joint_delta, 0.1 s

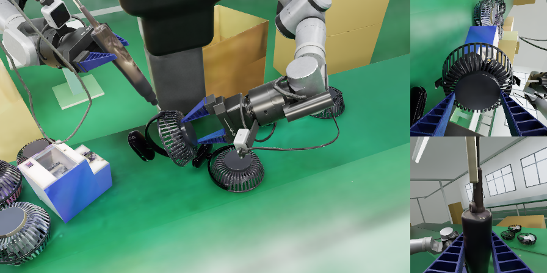R joints 33 -64 -4 -138 -35 -29 -60, 342 -201 410, 77 56 31, 64 -74 -23, 37. L joints -58 27 -44 -55 122 73 93, 365 -82 176, -24 -90 -37, -10 -36 93, 74. Camera 933 -214 700, -70 20 -68, 33 94 -6

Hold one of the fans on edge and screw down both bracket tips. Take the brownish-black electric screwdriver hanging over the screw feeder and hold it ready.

R501501512507506494497463 L500500500500500500500459
